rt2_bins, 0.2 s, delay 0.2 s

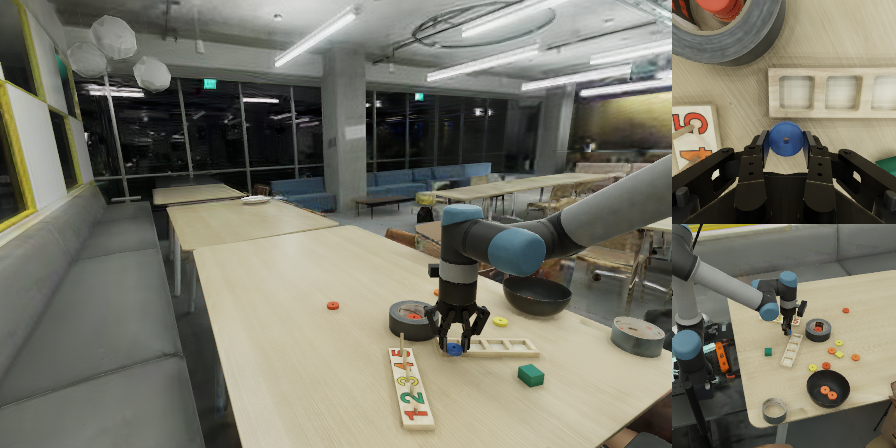R 461 -62 49, -1 0 -100, -76 -65 0, 34. Camera 195 563 477, 68 -69 -24, -72 -70 -3

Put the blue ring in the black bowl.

0 133 83 137 128 128 112 254
